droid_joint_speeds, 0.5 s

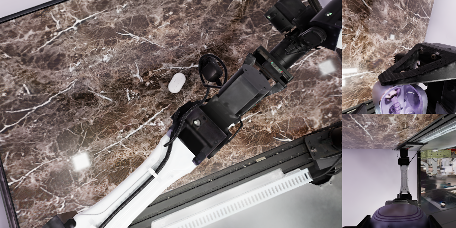R joints 27 93 64 -52 -70 101, 212 -135 193, -32 89 -34, -94 -33 3, 65. L joints -68 118 108 -35 1 -87, 208 -129 210, 24 -67 -70, 22 -67 71, 78. Camera 126 91 766, 17 -7 -98, -37 -93 0

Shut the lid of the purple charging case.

[0.01, 0.01, 0.01, -0.02, 0.00, -0.01, 0.37, 0.02, -0.43, -0.86, 0.69, 0.03, 0.00, 0.17]
